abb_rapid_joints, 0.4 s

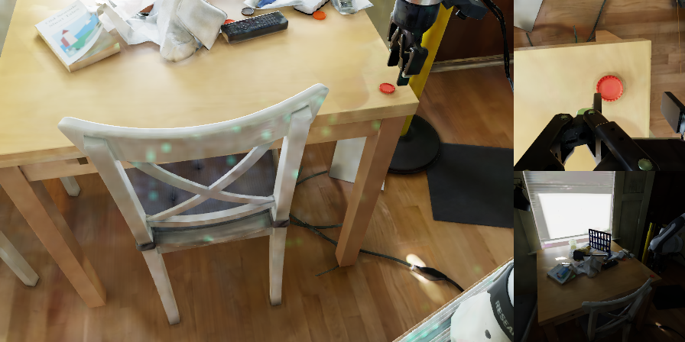R joints -1 27 -26 -126 20 148 -105, 482 -253 61, -2 0 -100, -90 44 2, 61. Camera 8 388 651, 53 -34 -77, -54 -84 0
MoveAbsJ [-0.7,26.8,-25.7,-126.4,20.3,148.4,-104.6], vmax, fine, tool0;
g_MoveTo 60.7;

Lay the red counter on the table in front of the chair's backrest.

MoveAbsJ [-1.2,28.5,-24.9,-124.4,21.7,149.0,-104.8], vmax, fine, tool0;
g_MoveTo 60.0;
